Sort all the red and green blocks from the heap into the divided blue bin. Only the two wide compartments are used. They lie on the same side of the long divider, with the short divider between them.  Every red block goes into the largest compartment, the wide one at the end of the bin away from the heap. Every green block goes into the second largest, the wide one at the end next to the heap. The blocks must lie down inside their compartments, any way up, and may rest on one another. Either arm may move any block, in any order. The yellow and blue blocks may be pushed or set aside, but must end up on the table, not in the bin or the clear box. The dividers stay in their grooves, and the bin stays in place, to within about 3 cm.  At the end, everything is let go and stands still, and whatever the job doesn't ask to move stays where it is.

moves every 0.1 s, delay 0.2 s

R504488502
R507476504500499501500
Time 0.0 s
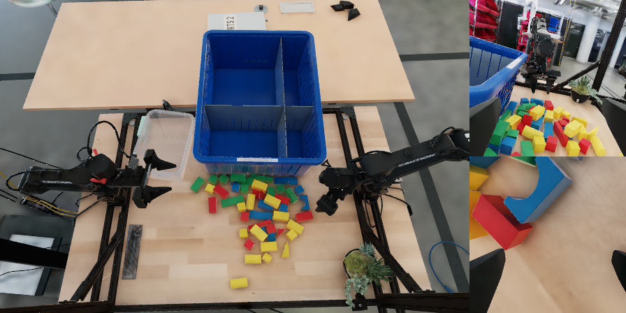C563 R571746325464592482560538570080 L447697331600495499498477403080

R510471498503490504460
R510473491507480506460
R499478481512469503472
R487483476515462500491
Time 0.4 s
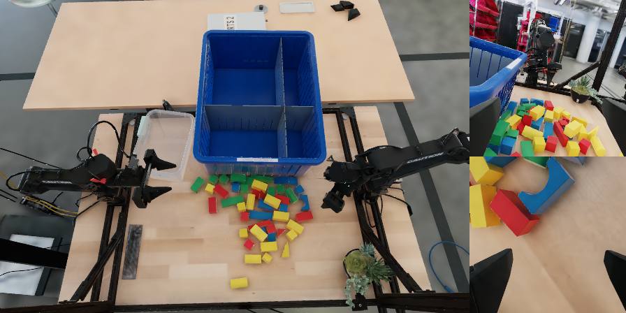C563 R574737324463591480553538576058 L447697331600495499498477403080

R469491473515463495500
R458498474514467491500
R444502475513468491500
R436503477512466493500
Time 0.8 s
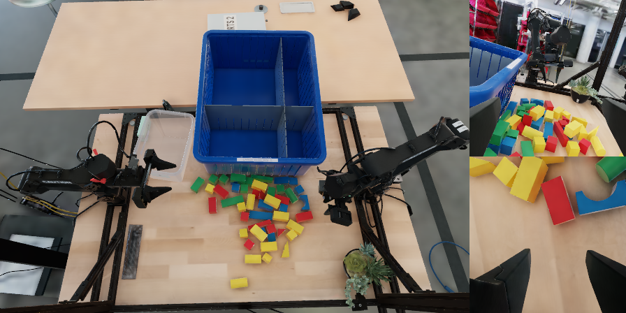C563 R569731316471594481514524596040 L447697331600495499498477403080

R430504479510466496500
R429506480508467498500
R428507480506468502500
R428508479505469505500
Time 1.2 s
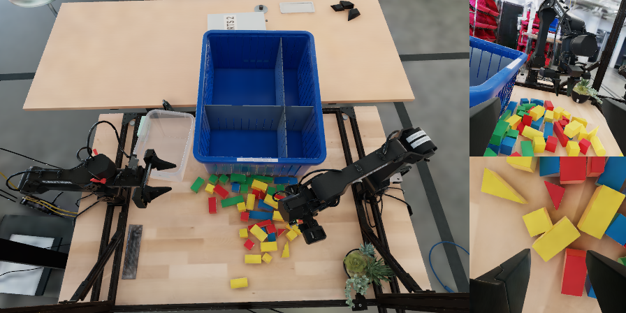C563 R541733305490599490466506594040 L447697331600495499498477403080

R438510478503473505500
R447510478501476505500
R462509482499482503500
R473508486498487503500
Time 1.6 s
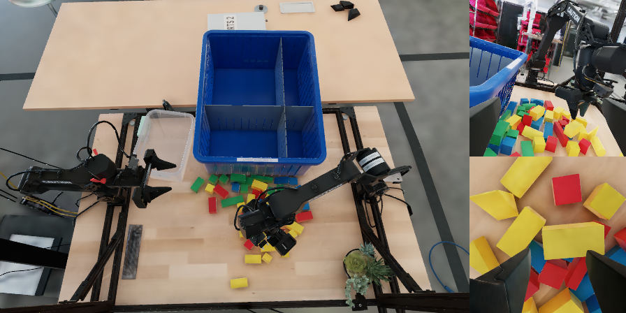C563 R514737295489599491431499573040 L447697331600495499498477403080

R487504493499494501500
R496502497
hold
hold
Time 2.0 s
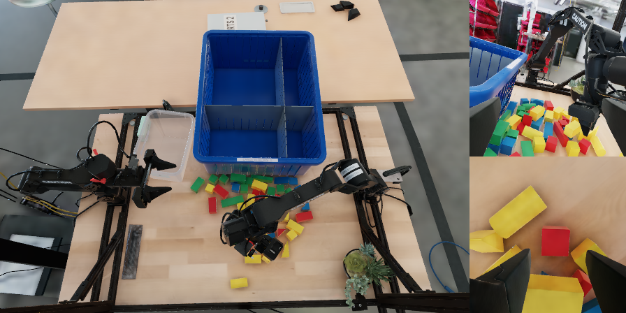C563 R505740291488598487421498562040 L447697331600495499498477403080

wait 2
R499509499500501500500
R498519499500502500500
R497525497
R497526496
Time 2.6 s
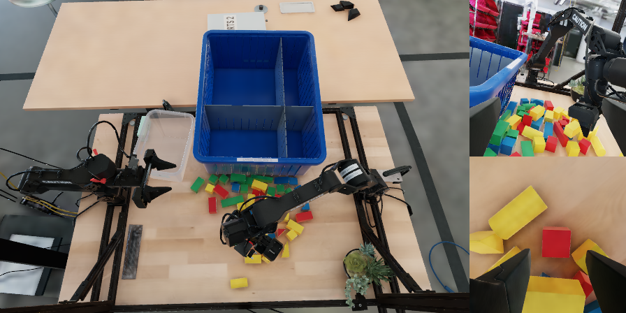C563 R505742290488598487422499562040 L447697331600495499498477403080

R497521497
R498519499
R498510499500501500472
R500504499500501500472
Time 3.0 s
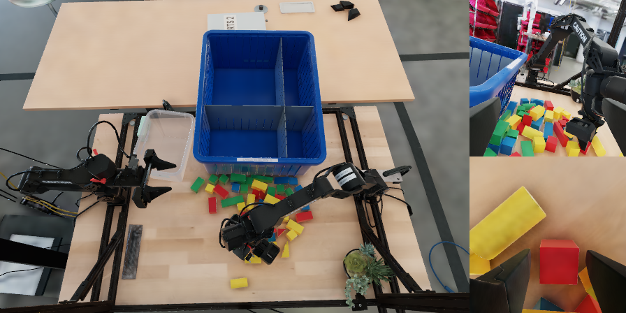C563 R504751289488598487422499563040 L447697331600495499498477403080

R500500500500500500483
R500499500500500500486
R500500500500500500486
R500500501500500500486
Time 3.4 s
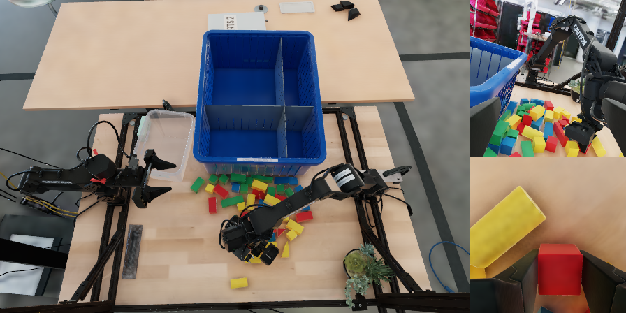C563 R504753289488598487423499564027 L447697331600495499498477403080

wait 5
R500486500
R500472500
R500454508500502501490
R502445516501503501490
R501441531501506504490
R503443541502508504490
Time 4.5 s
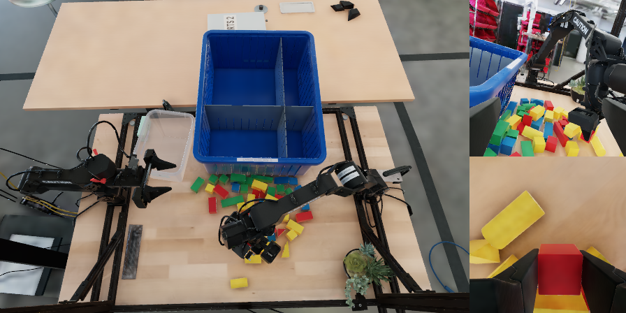C563 R504744290488598488423499564027 L447697331600495499498477403080

R504449551502511505490
R504451554503511507490
R504455556504512509490
R504455557504512509490
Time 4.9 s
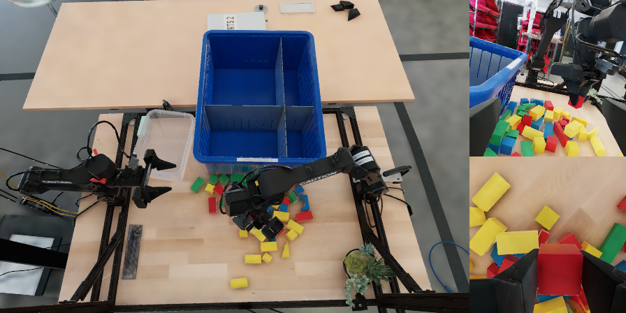C563 R504718308479598492433492574027 L447697331600495499498477403080

R506459559505512509490
R506461561506512509490
R506470565507513508490
R507478568507514507490
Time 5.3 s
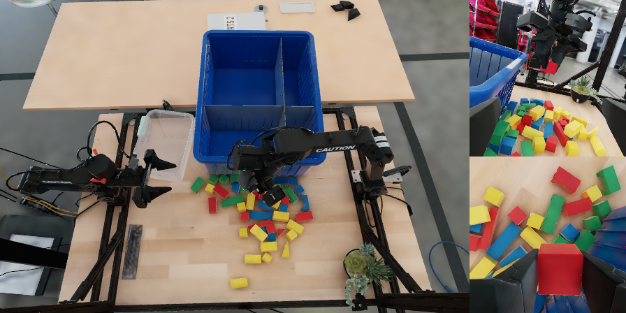C563 R505701331466594502448480583027 L447697331600495499498477403080

R508486571508515505490
R509492572509515503490
R510496572508514503490
R510499572507514503490
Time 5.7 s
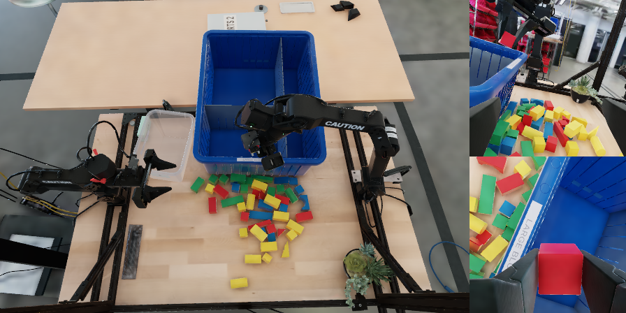C563 R506692359460590519467467588027 L447697331600495499498477403080

R510500572506514503490
R510502572505514503490
R511505571501513503490
R512508572499514504490
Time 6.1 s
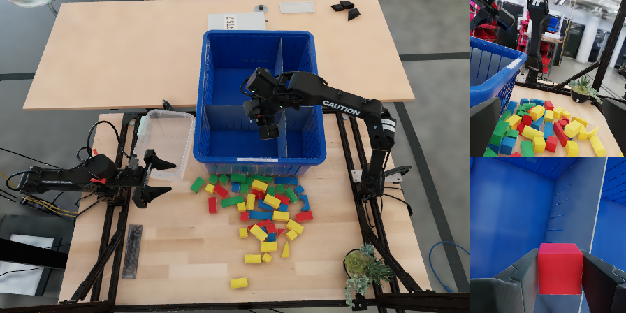C563 R510692388461585535487458590027 L447697331600495499498477403080

R511515568495512506490
R511521567492511507490
R510529562492509505490
R511535560493507502490
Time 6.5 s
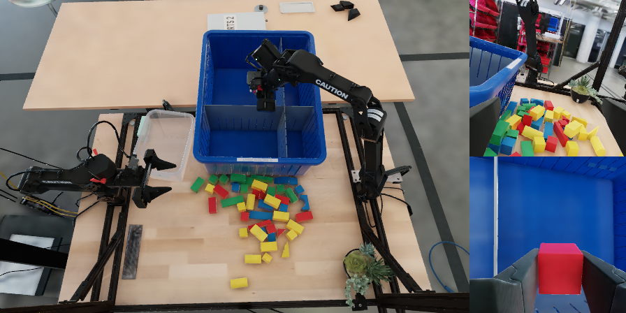C563 R513696417463584539506460592027 L447697331600495499498477403080

R509545545500503492490
R509552533505500483490
R510561516504502476490
R512566506501505475490
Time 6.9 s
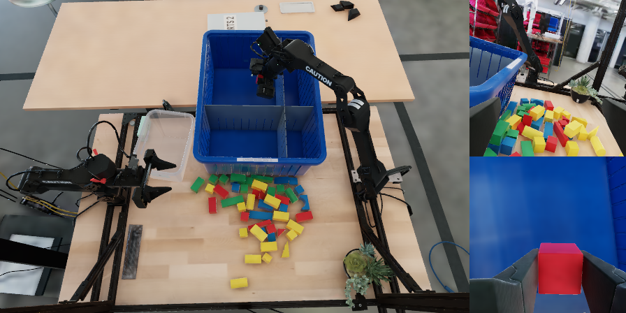C563 R517709438466587536515467593027 L447697331600495499498477403080

R510558502499505483490
R506549502498504491490
R502534504499502497490
R500525503
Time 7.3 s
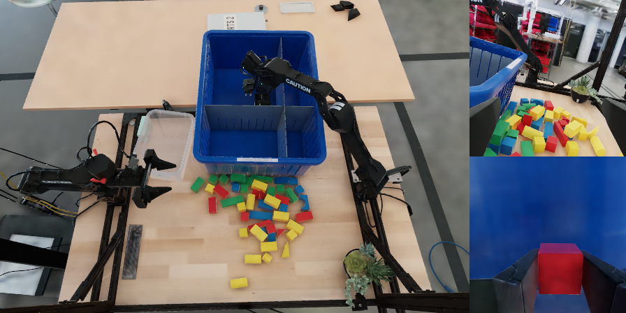C563 R521736442496591540505460591027 L447697331600495499498477403080

R499512502500500500514
R500504500500500500514
R500500500500500500511
hold
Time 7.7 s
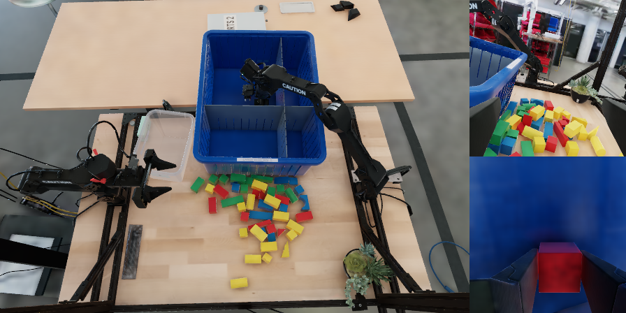C563 R521744443498592540506460592029 L447697331600495499498477403080

hold
hold
hold
hold
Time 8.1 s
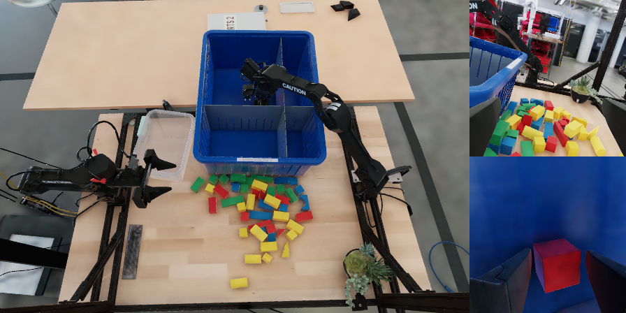C563 R521744443498592540506460591039 L447697331600495499498477403080

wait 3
R500488494
R500475488
R497456492502498504528
R494443499504496509528
R495435501502497516517
R497434498500500521500
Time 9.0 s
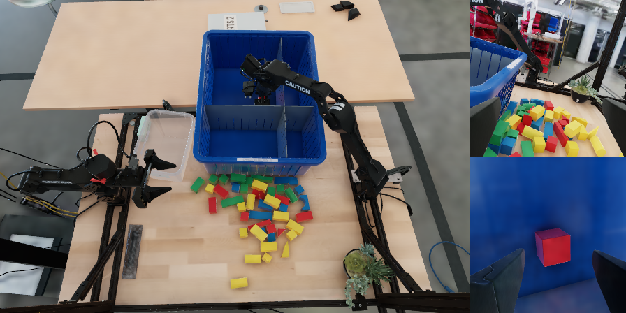C563 R521732440494591541506459591057 L447697331600495499498477403080

R503441482498499516500
R507447467498496509500
R510457450501491498500
R511462440504487492500
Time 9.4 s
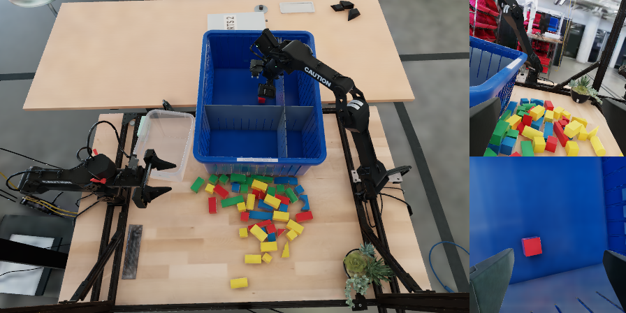C563 R521707437473588540513462592066 L447697331600495499498477403080

R513472433505482487500
R513480430505479486500
R513490428504476485500
R513495427503473485500
